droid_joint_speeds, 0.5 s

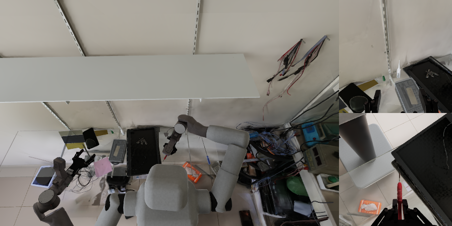R joints 119 23 -126 -95 50 -16 63, 311 -2 76, -34 33 -88, 51 85 12, 9. L joints 63 28 -93 -126 -64 34 -60, 256 441 253, 89 -38 -24, -39 -92 1, 70. Camera -98 -10 1182, 55 -1 -83, -2 -100 0

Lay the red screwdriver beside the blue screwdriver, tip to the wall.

[0.07, 0.27, -0.16, -0.19, 0.24, 0.39, -0.24, 1.00, 0.00, 0.00, 0.00, 0.00, 0.00, 0.00, 0.00, 0.00]
